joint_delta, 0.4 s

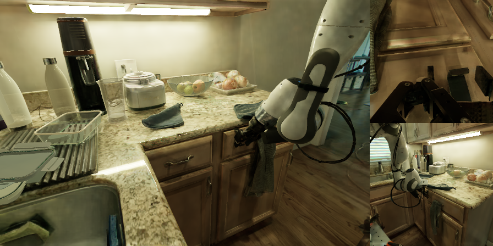R joints 14 36 -3 -136 1 203 24, 590 97 -107, 51 5 -86, 19 97 17, 57. Camera 149 697 312, 76 -51 -40, -57 -82 -4

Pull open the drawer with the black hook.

R503502497503502498503501
